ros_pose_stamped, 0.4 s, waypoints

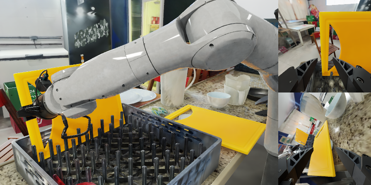R 137 -215 72, 82 48 -31, 0 -54 -84, 70. L 560 619 192, 89 0 -45, 0 -100 0, 57. Camera -83 866 460, 64 -71 -31, -74 -67 1
right_pose: {position: {x: 0.1372, y: -0.2153, z: 0.0717}, orientation: {x: -0.778, y: 0.223, z: -0.406, w: 0.425}}
right_gripper: {position: 0.0702}
left_pose: {position: {x: 0.5596, y: 0.6189, z: 0.1924}, orientation: {x: -0.853, y: 0.003, z: -0.523, w: 0.001}}
left_gripper: {position: 0.0568}

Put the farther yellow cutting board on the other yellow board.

right_pose: {position: {x: 0.1454, y: -0.2056, z: 0.0768}, orientation: {x: -0.777, y: 0.203, z: -0.408, w: 0.434}}
right_gripper: {position: 0.0690}
left_pose: {position: {x: 0.5704, y: 0.6190, z: 0.1858}, orientation: {x: -0.853, y: 0.003, z: -0.521, w: 0.001}}
left_gripper: {position: 0.0574}
